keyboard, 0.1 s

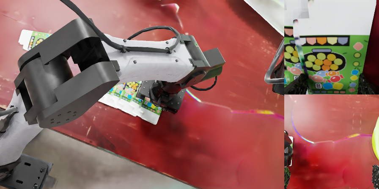R 334 394 184, 14 88 45, 96 -1 -28, 94. L 136 688 240, -8 100 2, 93 8 -36, 59. Camera 705, 14 93 35, 99 -15 0

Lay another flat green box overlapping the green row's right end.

L> a1 r2 z16
